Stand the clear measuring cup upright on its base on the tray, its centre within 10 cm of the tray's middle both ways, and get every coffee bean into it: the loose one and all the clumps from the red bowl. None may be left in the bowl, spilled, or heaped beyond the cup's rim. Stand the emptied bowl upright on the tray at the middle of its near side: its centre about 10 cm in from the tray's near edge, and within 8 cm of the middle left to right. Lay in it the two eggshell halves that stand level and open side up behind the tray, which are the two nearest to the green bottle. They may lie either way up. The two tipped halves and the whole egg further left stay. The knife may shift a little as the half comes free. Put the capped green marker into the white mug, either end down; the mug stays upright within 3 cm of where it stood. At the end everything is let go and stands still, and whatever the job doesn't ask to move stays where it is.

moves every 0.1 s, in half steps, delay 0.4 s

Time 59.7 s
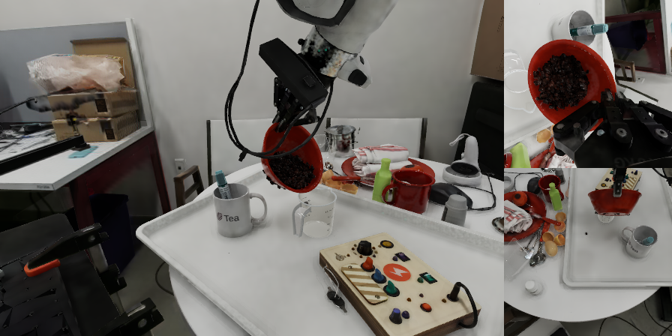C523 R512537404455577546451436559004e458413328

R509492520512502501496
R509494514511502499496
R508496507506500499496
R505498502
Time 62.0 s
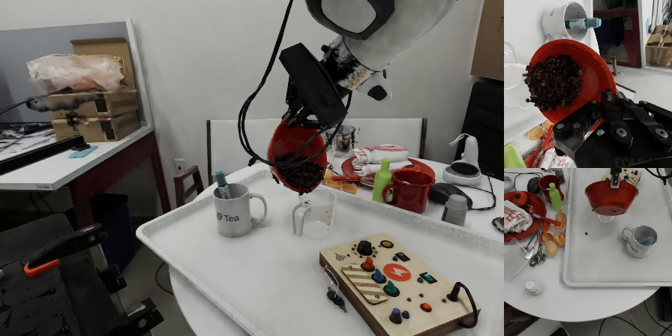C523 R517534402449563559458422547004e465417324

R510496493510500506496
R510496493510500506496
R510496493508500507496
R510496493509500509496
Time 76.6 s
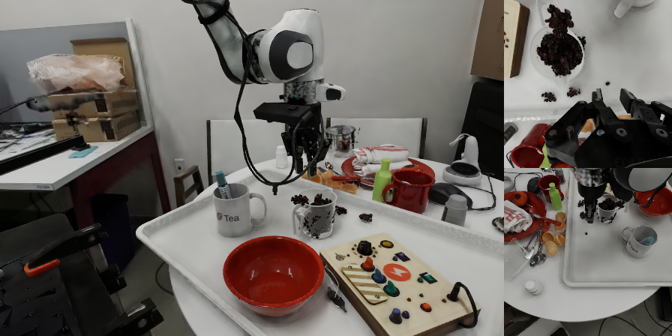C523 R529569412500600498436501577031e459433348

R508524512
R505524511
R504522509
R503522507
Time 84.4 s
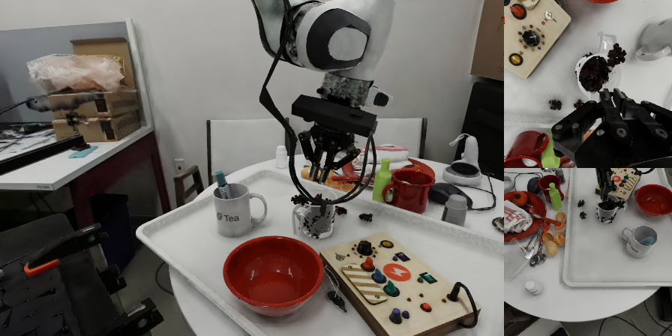C523 R531564391475596509417474549009e471427328

R486512509512494506492
R487514510512496506492
R492516511511496504492
R494510512511498504492
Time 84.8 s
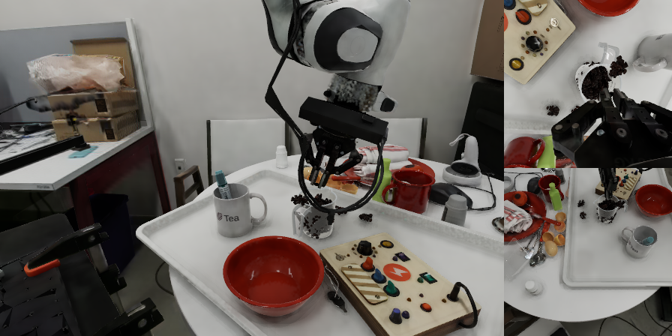C523 R530564387471595509415470544009e473428326

R499504512512498503492
R502500514512498501492
R502496514512498501492
R503496516512498501492
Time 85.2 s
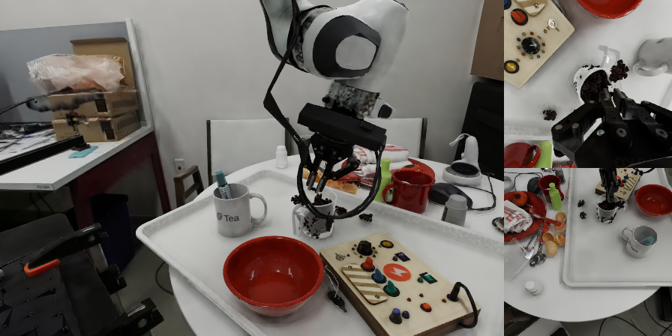C523 R528567387469595509415469543009e473429326

R503496516512498501492
R504498514509500500492
R503500507507500501492
R503500505
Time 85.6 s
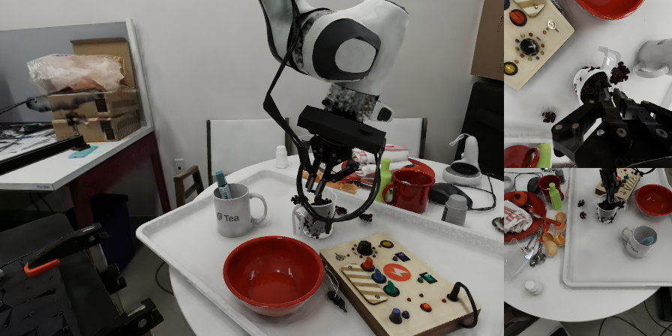C523 R528567387469595509415468542009e473429326

hold
hold
hold
hold
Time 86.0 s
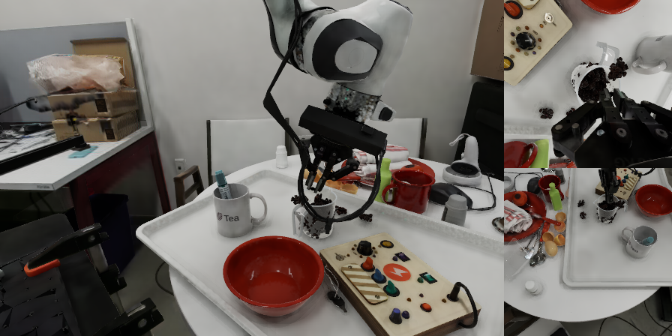C523 R528567388468594513415466541009e474429325

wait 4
R499500498499500498516
R499498498499500498516
R499496498499500498515
R499496498498500501507
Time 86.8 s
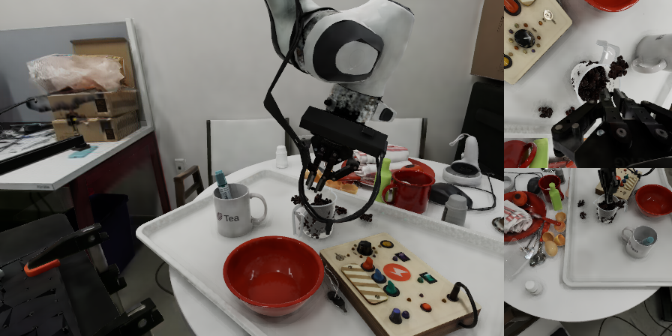C523 R529567389468594514415465541009e474430325

R496470495
R492444493497502499500
R482434486494512496500
R469430477490524494500
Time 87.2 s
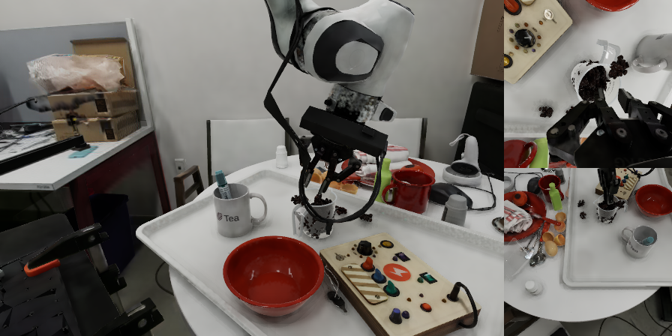C523 R529567389469594514415466541025e474429325

R452448468484536490500
R444468460480544485500
R438484454478550482482
R438490452478552482482
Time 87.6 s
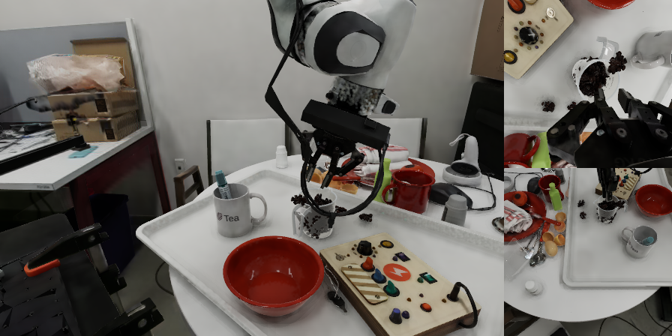C523 R530562389471594515416467544025e472426325

R438490452478554482485
R441488450478554482494
R443486449477554480500
R444486451477552480500
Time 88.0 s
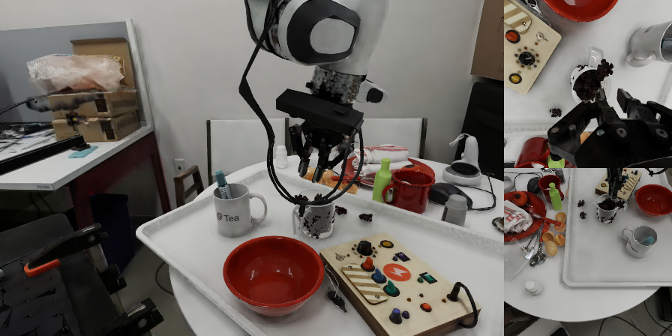C523 R524561387481597512426477563012e465419326

R450496455481544483500
R456504459483538484494
R470520465488526488514
R484534470492516493500
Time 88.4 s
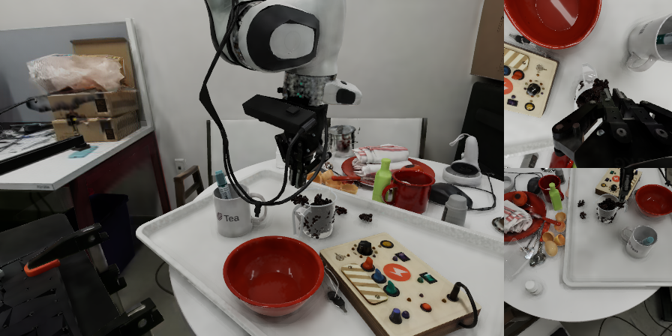C523 R518562383492599506444490582007e458414330

R495534480496508495500
R506532484496506497494
R516522492496504497486
R528512502496504497487
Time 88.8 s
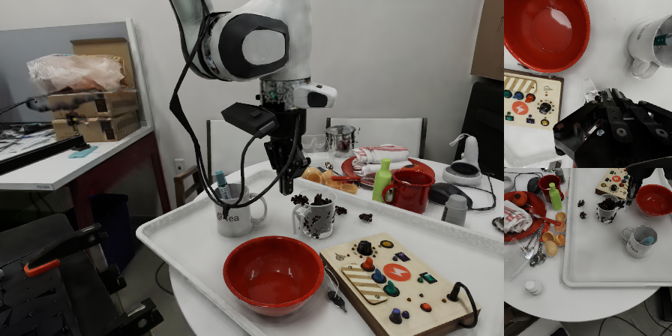C523 R513565380498600502456498590012e453413334

R537504509
R541502512
R540502510
R537504509
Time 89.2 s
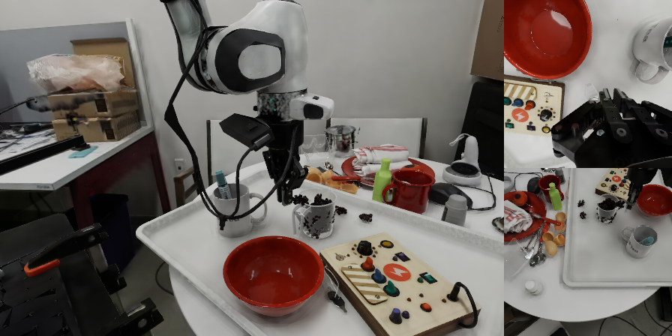C523 R513569379499600501457498590006e454415336

R537504507495502503495
R533504504495502503514
R521504497495502503500
R507502488495502503500
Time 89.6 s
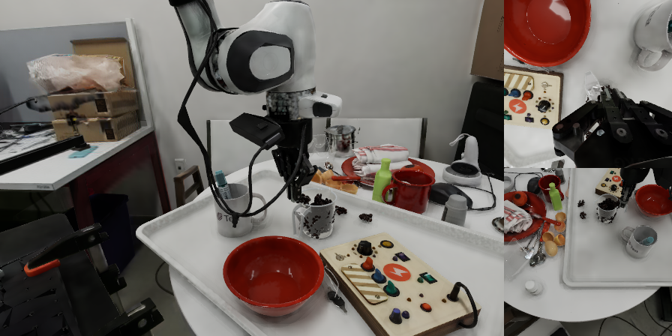C523 R519569382501600502457498590006e456418337

R499476485493500503494
R495450485493500503486
R498426486495500503487
R496406486
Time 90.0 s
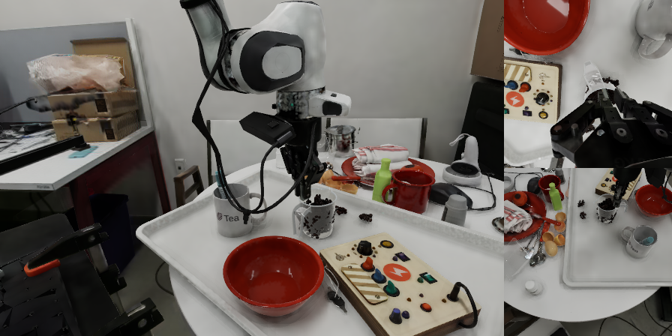C523 R523569384501600502458498591020e457419338

R492420484495502503500
R486444480495502503500
R483468477493502503500
R480486476492502502494
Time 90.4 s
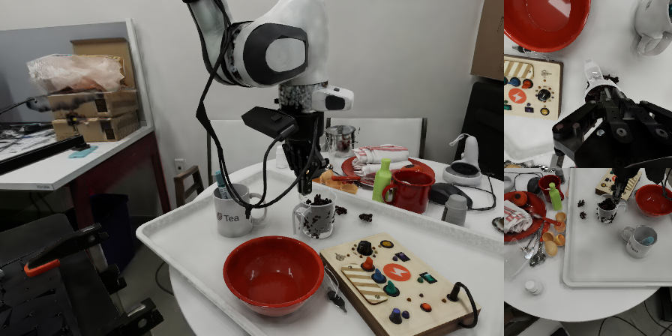C523 R524564385500600502457498590006e456417336

R482490475492502502514
R483490477492502502500
R485488483494502501500
R490488489496500502494
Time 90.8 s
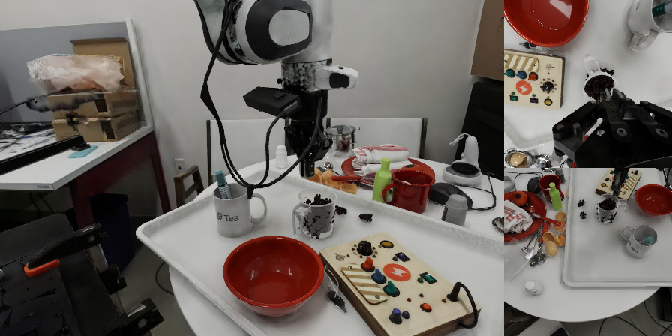C523 R525558385500600503457497590005e454414334

R495490494498500501486
R498494496500500500487
hold
hold
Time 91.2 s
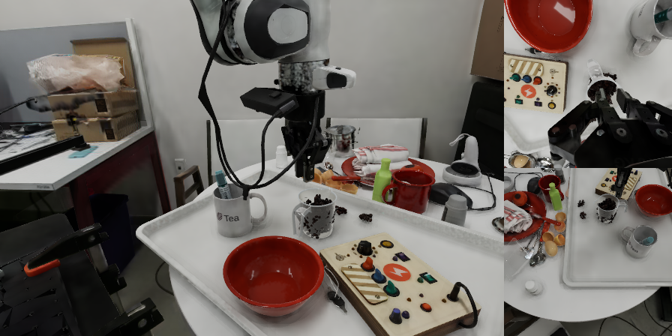C523 R523557383499600500458500591020e453413334

R502504504
R502504504
R504504503
R504504503
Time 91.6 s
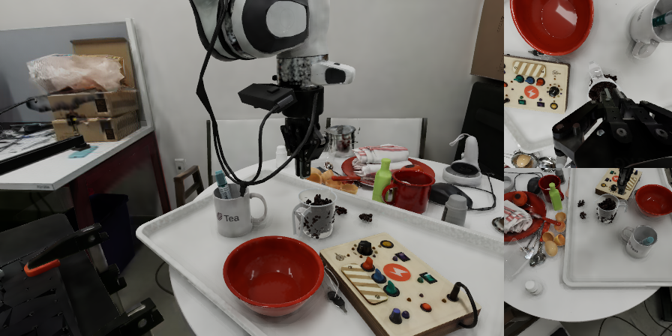C523 R522556382499600499458500591006e452412333

R504504503
R504504503
R504504503
R525512521500500500535
R549520539500498500535
R548522537500498500532
R559532545500498500523
R565542549499498503514
R576546557499498503506
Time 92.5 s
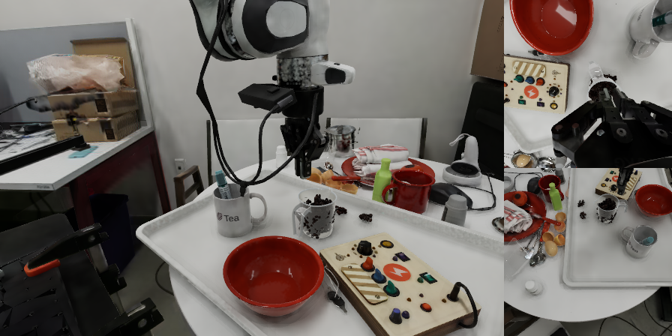C523 R524556383500600500458500591018e453413334

R562540546
R564546547
R560550547
R560550547
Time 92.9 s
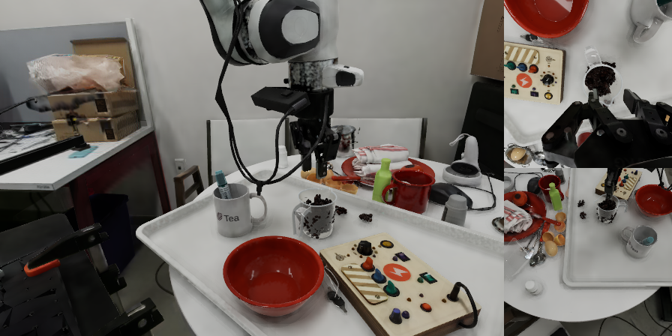C523 R531559389501600500457501590041e456419337

R554548545
R541540536
R535534532503498505500
R530530530503498505500
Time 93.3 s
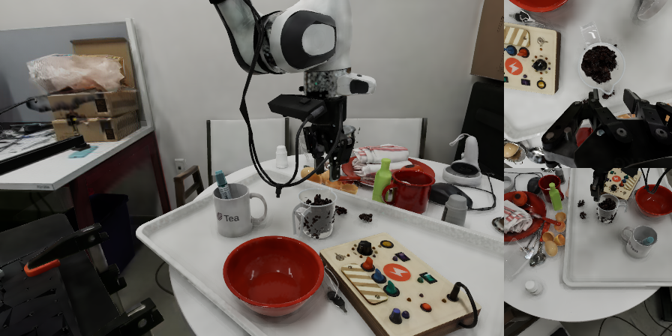C523 R539564395501600499457502590041e461427341

R526526527503498505500
R523524525503498505500
R521522521
R518520520
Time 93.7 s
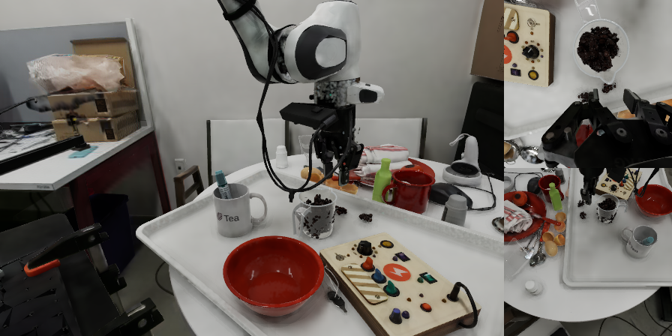C523 R544569398501600498456502590041e464434344

R518520520
R517520518
R512518516
R509514514
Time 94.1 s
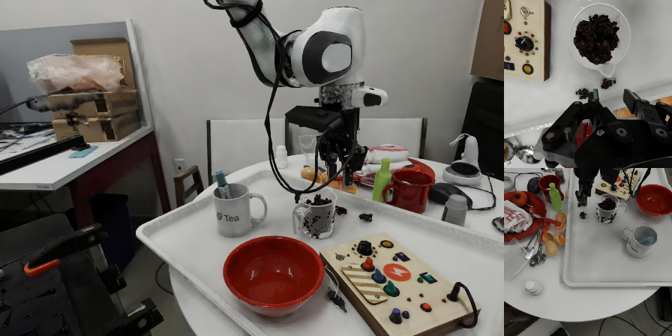C523 R547571400501600498456502590041e466438345

R505512511503500505500
R504508509503500505500
R502508508503500505500
R501508506503500505500
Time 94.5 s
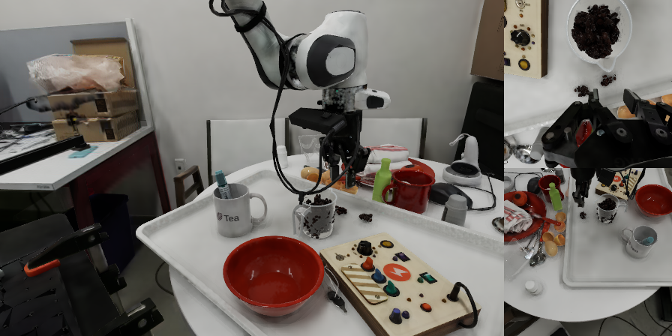C523 R548572402501600498456502590041e467441345

R503506505
R502506504
R502504504
hold
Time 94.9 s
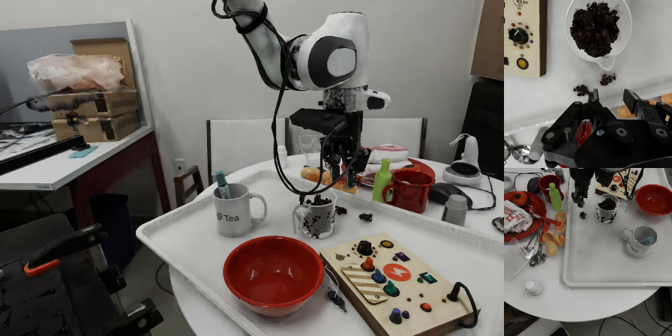C523 R549573402500600499456501590041e467442345

hold
hold
hold
hold
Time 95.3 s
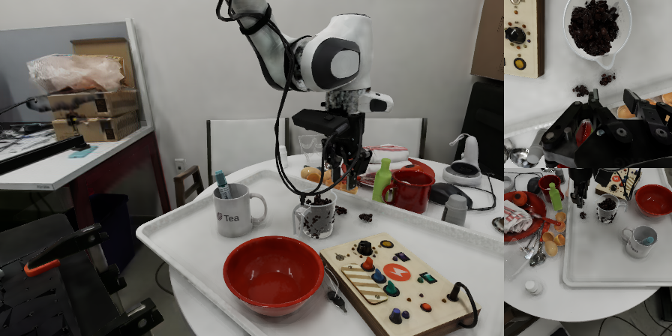C523 R549574403499600499457500590041e468443345

hold
hold
hold
hold
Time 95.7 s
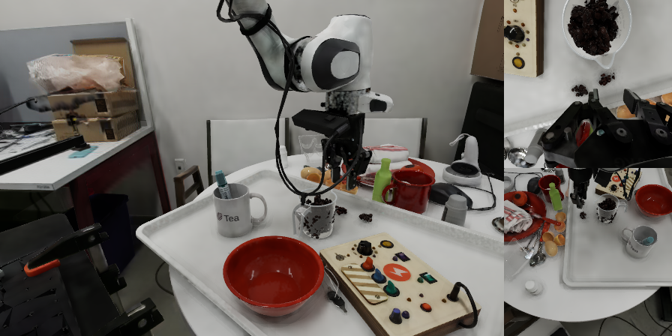C523 R549574403499600499456500590041e468443345

R498520501
R499544503
R503572505
R509594509
R513582514
R516570515
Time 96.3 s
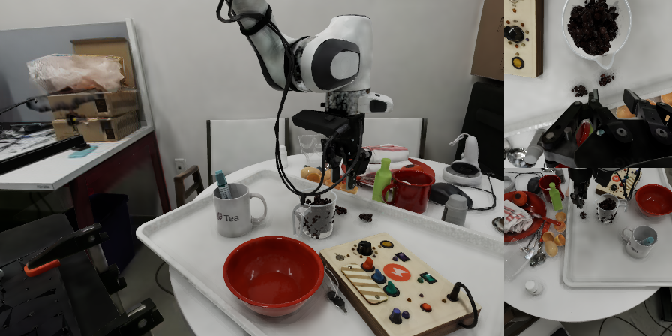C523 R549575403498600499456500590041e469445345

R518556514505500496500
R518540514505500496500
R517532512505500496500
R511522508505500496500
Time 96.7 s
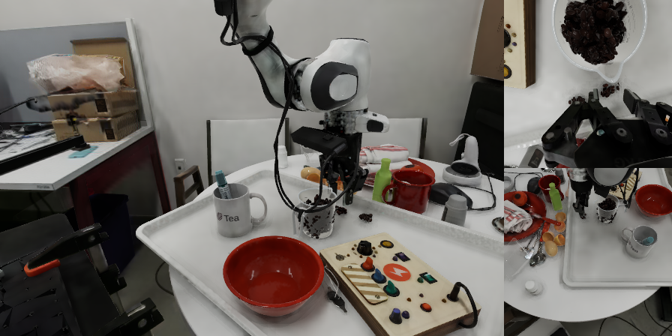C523 R547586402497600498456501590041e470452347

R504514505505500496500
R504510503505500496500
R504506505505500496500
R504506503505500496500
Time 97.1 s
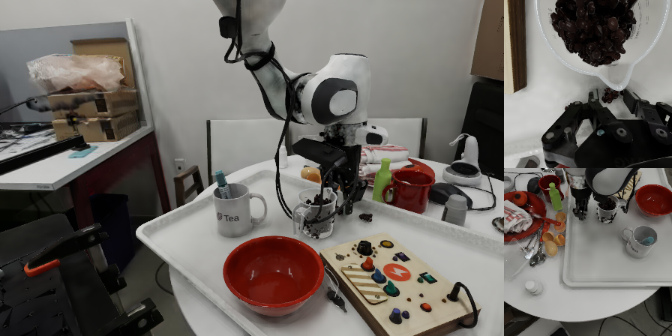C523 R548591402497600497455501590041e471457347

R504506503505500496500
R504506503505500496460
R501504502505500496460
R500504500504502498463
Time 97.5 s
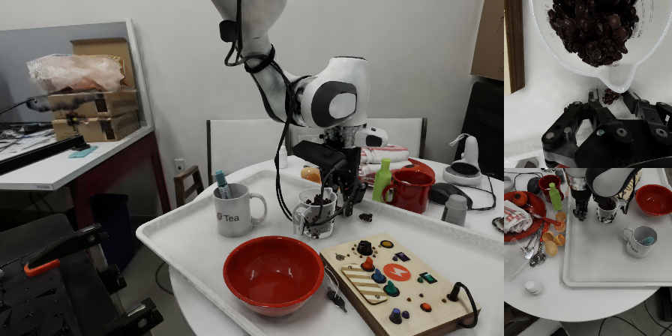C523 R548592403498600498455501589041e471457347

R497504495502502499472
R494486487500500500481
R490466487498500501483
R487428486498500501483
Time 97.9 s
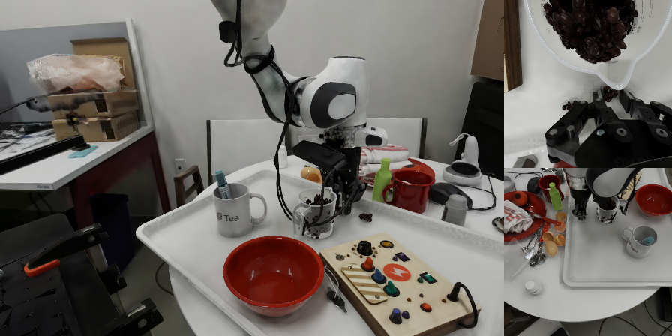C523 R549591404499600500455500589020e471457347

R488392488498500501483
R493360494
R494344496
R490358494
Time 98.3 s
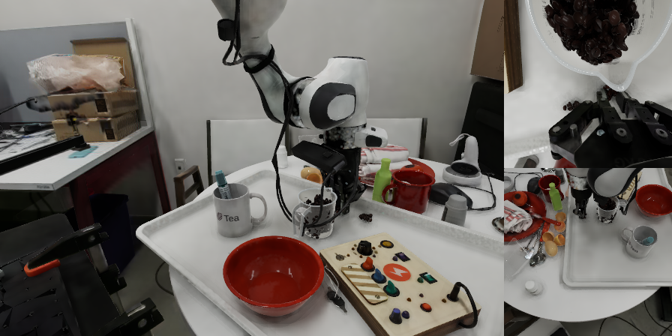C523 R548591403499600500456499590018e471454346

R489380492495498503490
R486422489493498503490
R487454486493498503490
R488476488492498502490
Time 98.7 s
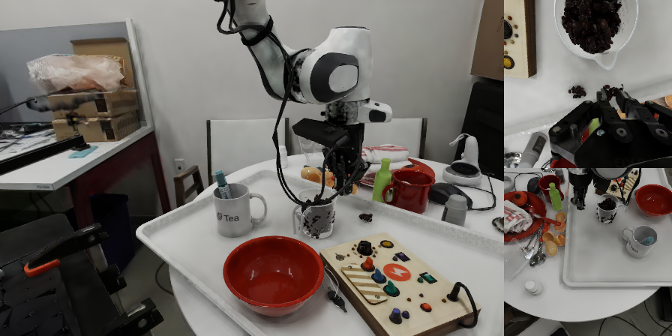C523 R550573404500600503456498590018e469444345

R490484489492498502490
R494484492494498501490
R495480494494498501490
R497480495493500499490
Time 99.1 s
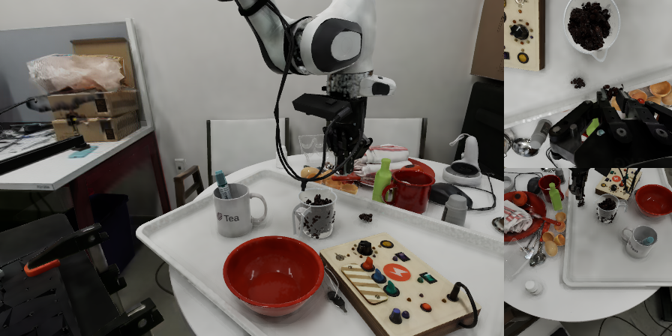C523 R549565404499600503456497590018e467438343

R497482495
R500488496
R500496496
R500502496
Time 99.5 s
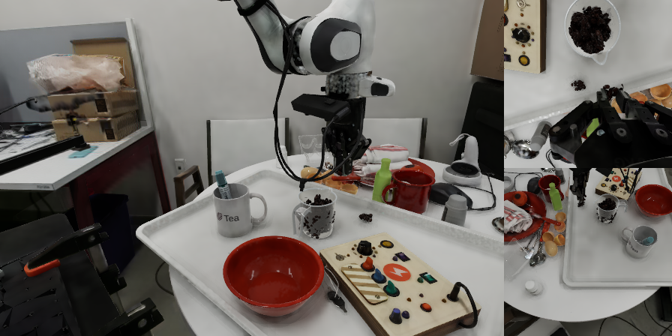C523 R549565403499600501456498590018e467437343

R501506497
R500504500
R501504502
R502502504
